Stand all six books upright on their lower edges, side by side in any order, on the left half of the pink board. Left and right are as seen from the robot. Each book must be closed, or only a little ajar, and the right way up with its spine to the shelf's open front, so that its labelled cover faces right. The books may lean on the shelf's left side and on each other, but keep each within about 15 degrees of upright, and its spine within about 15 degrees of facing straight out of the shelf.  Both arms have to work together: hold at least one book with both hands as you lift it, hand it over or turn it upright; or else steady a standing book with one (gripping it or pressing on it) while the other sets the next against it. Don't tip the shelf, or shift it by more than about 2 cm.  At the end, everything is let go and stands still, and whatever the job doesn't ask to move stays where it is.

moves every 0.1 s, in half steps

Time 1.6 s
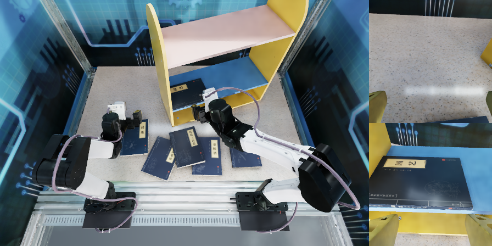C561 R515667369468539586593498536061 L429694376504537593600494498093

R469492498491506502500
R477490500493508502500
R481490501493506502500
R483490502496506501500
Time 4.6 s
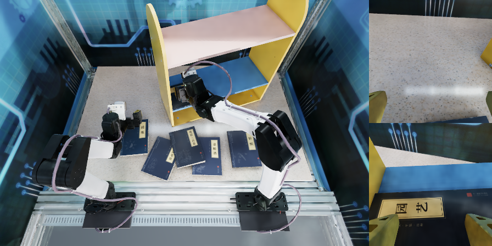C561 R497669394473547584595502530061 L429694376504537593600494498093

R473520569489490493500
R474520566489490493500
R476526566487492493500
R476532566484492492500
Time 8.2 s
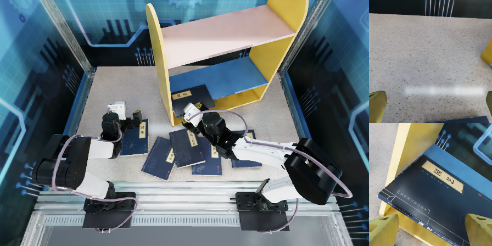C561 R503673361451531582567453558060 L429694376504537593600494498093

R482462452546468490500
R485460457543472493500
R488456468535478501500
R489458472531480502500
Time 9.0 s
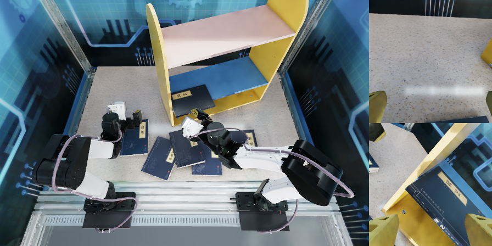C561 R500674354442521578552435556060 L429694376504537593600494498093

R492474469524482502500
R492472475520484503500
R493472480517488505500
R494474482515488506500
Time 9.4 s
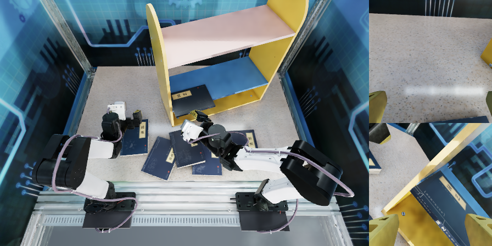C561 R500673353439518577549432554060 L429694376504537593600494498093

R496476484513490506500
R498480485511490505500
R498480485509490505500
R497482487509492506500
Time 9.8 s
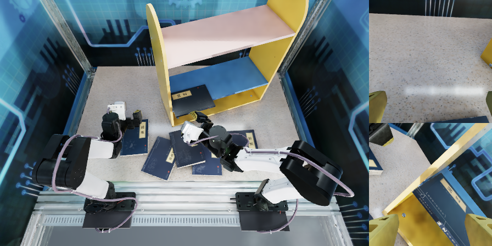C561 R499673351437517576547431554060 L429694376504537593600494498093

R498478491507494506500
R499480496505498505500
R501486498
R502496501
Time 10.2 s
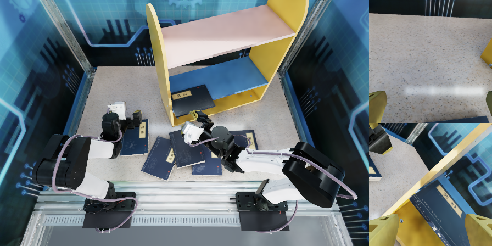C561 R499670351435512575548430553060 L429694376504537593600494498093

R499504502
R499506502
R499506502
R499506502
R499506502
R500504500
R499504502
R499504502
R501504502
R501504502528496464500
R501504502560490429500
R496518507567494427500
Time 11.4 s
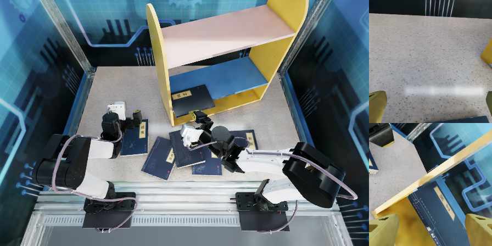C561 R499670351435512575535417543060 L429694376504537593600494498093

R492532514562498438500
R489542520554500452500
R493538519553504462500
R494522521556504469500
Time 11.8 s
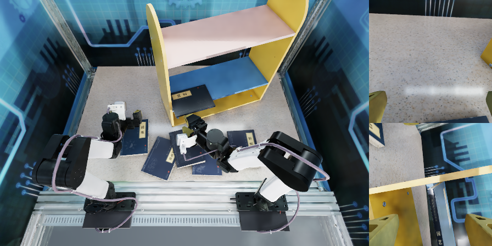C561 R496680353436513576508403523060 L429694376504537593600494498093

R496510522556506476500
R496494530545506485494
R496478538532506496494
R494464546522504504494
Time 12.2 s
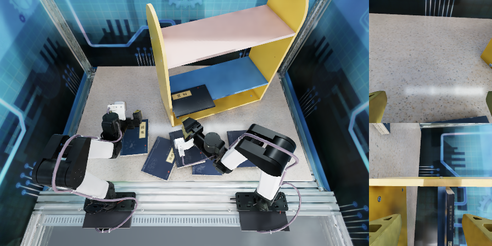C561 R495685355436508577497400508055 L429694376504537593600494498093

R492464547515504506500
R494478540510502503500
R494494523
R493502519
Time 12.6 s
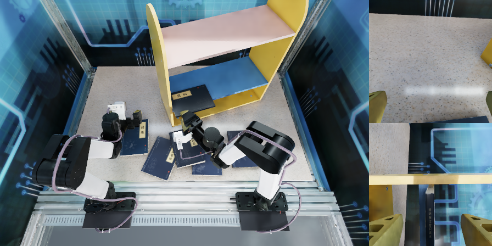C561 R494679361438501578500400502053 L429694376504537593600494498093

R492506521
R493506525
R493506527
R493510525
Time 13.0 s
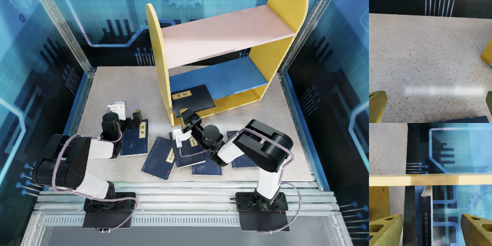C561 R493679363438500578501400501053 L429694376504537593600494498093

R494512521499500498488
R496514515499500496488
R497516510499500496475
R499514510499500496481
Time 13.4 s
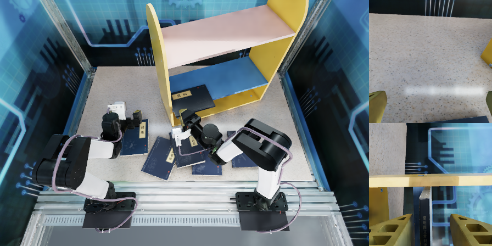C561 R493679364438500578501400500028 L429694376504537593600494498093

R499514510499500496468
R499512510499500496477
R500510508499500498493
R498506506499500498493
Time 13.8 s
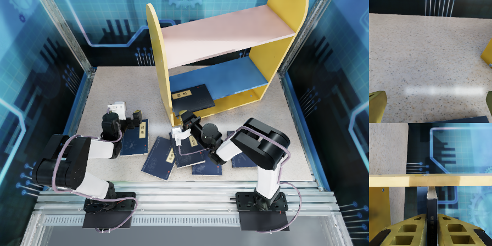C561 R492680365438500578500400501008 L429694376504537593600494498093

R499504504499500498493
R499504502
R500506500
R500504500
R500504500
R500504500
R500506500
R501504498
R500504500
R500504500
R500504500
R502504499
R502504499
R502504499
R518488480
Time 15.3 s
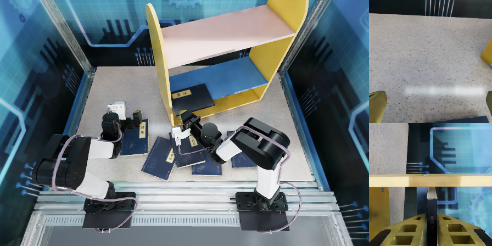C561 R492680365438501578500400501008 L429694376504537593600494498093

R534474459
R551460441
R540462453
R539452454504502507493
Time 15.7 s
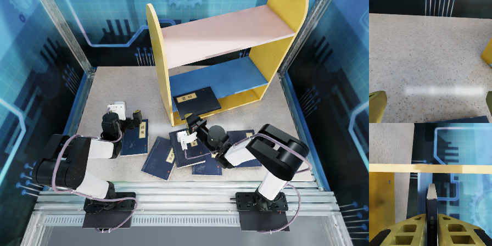C561 R499678359438506578496400504008 L429694376504537593600494498093

R539442448506502510493
R549428434507500514493
R550412435506502518493
R549406441504504524493
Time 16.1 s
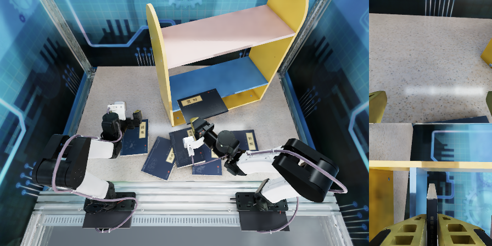C561 R505670350436505577497400504008 L429694376504537593600494498093

R547416446500506523493
R543420454495506526493
R540424459491508527493
R539424463488508528493
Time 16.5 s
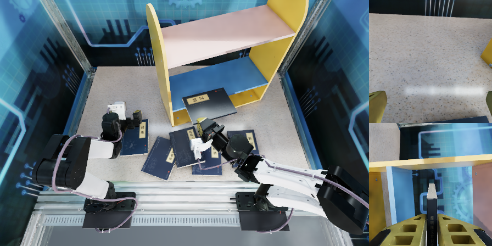C561 R510659343437500577504400504008 L429694376504537593600494498093

R533416468487508532493
R529400475486508536493
R527384478488508538493
R521404483493508533493
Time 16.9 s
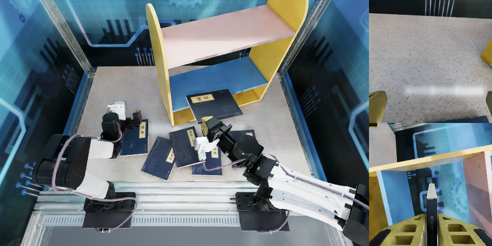C561 R513648338438500578515402511008 L429694376504537593600494498093

R523406483493508535493
R523404483493508535493
R525382478491508541493
R524386481497508541493
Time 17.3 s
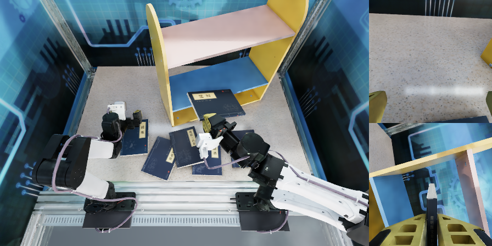C561 R514639335439499579523404517008 L429694376504537593600494498093

R525384482497508543493
R527390484495510542493
R525378482493508544493
R525390484497508541493
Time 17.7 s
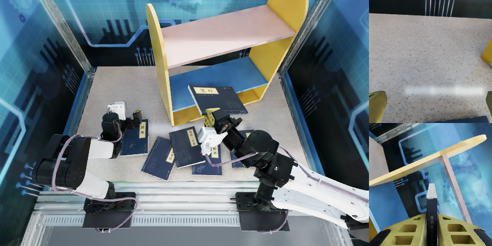C561 R515627333440496580533408520008 L429694376504537593600494498093

R524390488497508543493 L500500500501510529500
R522392489493508542493 L500500500503522559500
R518378486492508545493 L500500500503532583500
R520392489495506542493 L500500500503526567500
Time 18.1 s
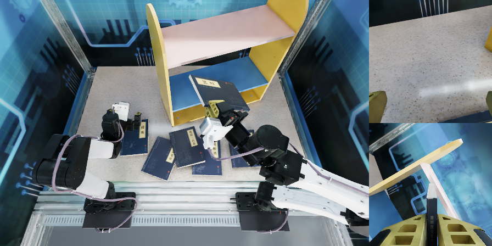C561 R515614331443492581544413522008 L429694376504537593598517489093

R519400493495506542493 L524502481496522553494
R518400496491508543493 L545504462492518539494
R514380495492506547493 L562504446488516536500
R514398493494506544493 L540502457491508527500
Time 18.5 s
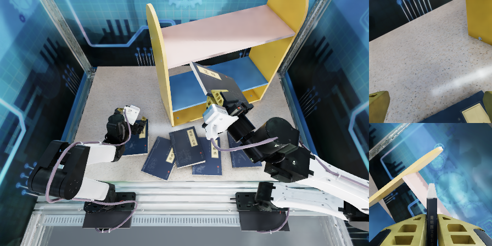C561 R515601331445487583555420524008 L438693372509539592590535476088

R515406500493506544493 L531510454487504526494
R512406503490504545493 L531516446483502526494
R510382503490504551493 L544514437482506530500
R509376505491502556493 L550510430482508530494
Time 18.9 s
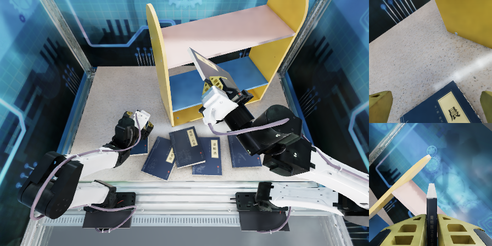C561 R512591332449485584565429527008 L447692364511545589584543467081

R508382508489502555493 L541512430481504532494
R507392514490502553493 L536510433482502535500
R505400520488502553493 L537500437485502533494
R504404524488502553493 L538490442486502529494
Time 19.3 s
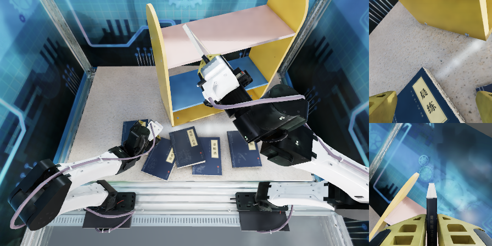C561 R509577335452480585577443530008 L458695352512555583572553455073

R505406526488502555493 L538484444488500528500
R504412530489502555493 L538486442488500528494
R504416532490500553493 L538488442488498530494
R503420534490500553493 L534494443488498530500
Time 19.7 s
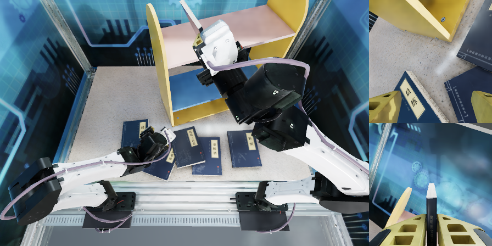C561 R507566342458478588586460531008 L469692343512561578561558446066

R498430537491498549493 L534502443487498534494
R494442540494496546493 L532506442487498534494
R489452541494494544493 L535504445489498534500
R480464544500492539493 L536504450489498534500
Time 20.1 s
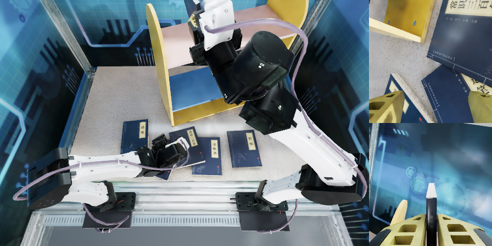C561 R504561351464477590592475530008 L480694333508568573548561437060

R474472545503490536493 L538506452489498534500
R472476544505490535493 L537508454489500534500
R469476546512490534493 L537512454490500537500
R469472546515490535493 L539514454490500537500
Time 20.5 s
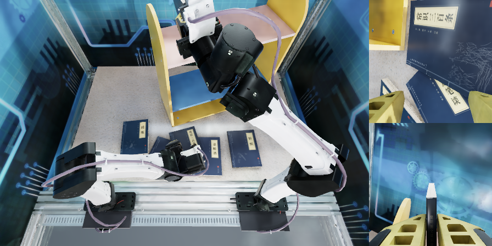C561 R497568362464480591592479532008 L492696326502574567537562431060

R473468540519490536493 L536514458488502536500
R483462524520492534493 L514510471492500529500
R483464516520492532493 L505510474491498527500
R486466513519492530493 L502512476491498527500
